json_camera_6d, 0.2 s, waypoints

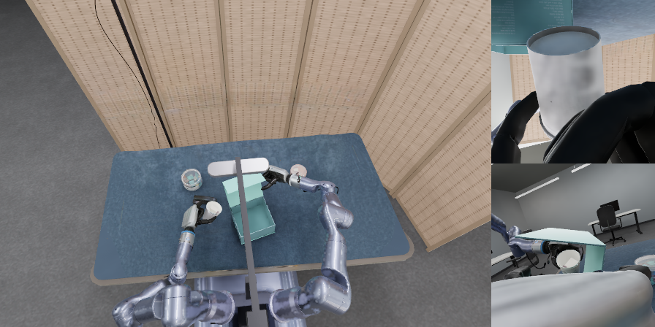R 60 80 1281, -94 24 -25, -34 -58 74, 103, tips -17 67 142, -21 155 144, -31 82 98, -43 82 79, -60 84 69. L -157 218 1274, 85 -25 47, -48 -75 46, 63, tips 1 78 136, 12 128 156, 20 80 98, 33 81 79, 48 86 68. Camera 1342, -2 -54 -84
{"right": {"position": [0.060, 0.080, 1.281], "rotation": [-0.032, -0.778, -0.628, -0.343, -0.582, 0.738], "gripper": 0.103, "thumb": [-0.017, 0.067, 0.142], "index": [-0.021, 0.155, 0.144], "middle": [-0.031, 0.082, 0.098], "ring": [-0.043, 0.082, 0.079], "little": [-0.060, 0.084, 0.069]}, "left": {"position": [-0.157, 0.218, 1.274], "rotation": [-0.238, 0.618, 0.749, -0.476, -0.747, 0.465], "gripper": 0.063, "thumb": [0.001, 0.078, 0.136], "index": [0.012, 0.128, 0.156], "middle": [0.020, 0.080, 0.098], "ring": [0.033, 0.081, 0.079], "little": [0.048, 0.086, 0.068]}}

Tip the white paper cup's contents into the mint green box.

{"right": {"position": [0.061, 0.080, 1.281], "rotation": [-0.031, -0.777, -0.629, -0.341, -0.583, 0.737], "gripper": 0.103, "thumb": [-0.017, 0.067, 0.142], "index": [-0.021, 0.155, 0.144], "middle": [-0.031, 0.082, 0.098], "ring": [-0.043, 0.082, 0.079], "little": [-0.060, 0.084, 0.069]}, "left": {"position": [-0.080, 0.202, 1.251], "rotation": [-0.424, 0.564, 0.709, -0.422, -0.815, 0.396], "gripper": 0.060, "thumb": [0.001, 0.078, 0.136], "index": [0.012, 0.128, 0.156], "middle": [0.020, 0.080, 0.098], "ring": [0.033, 0.081, 0.078], "little": [0.048, 0.086, 0.068]}}
